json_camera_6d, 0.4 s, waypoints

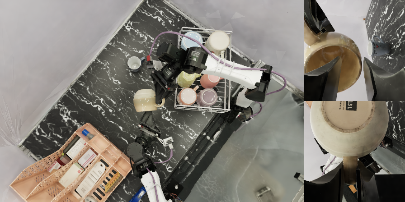R 26 -4 792, -58 68 44, 57 -4 82, 17. L -5 47 848, 47 -85 22, 8 29 95, 33. Camera 1057, 0 -13 -99
{"right": {"position": [0.026, -0.004, 0.792], "rotation": [-0.579, -0.730, 0.362, 0.568, -0.043, 0.822], "gripper": 0.017}, "left": {"position": [-0.005, 0.047, 0.848], "rotation": [0.877, 0.433, -0.210, 0.084, 0.291, 0.953], "gripper": 0.033}}

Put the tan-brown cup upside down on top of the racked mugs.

{"right": {"position": [0.051, -0.057, 0.813], "rotation": [-0.510, -0.828, 0.233, 0.604, -0.152, 0.783], "gripper": 0.000}, "left": {"position": [-0.012, 0.103, 0.843], "rotation": [0.871, 0.426, -0.243, 0.127, 0.282, 0.951], "gripper": 0.032}}
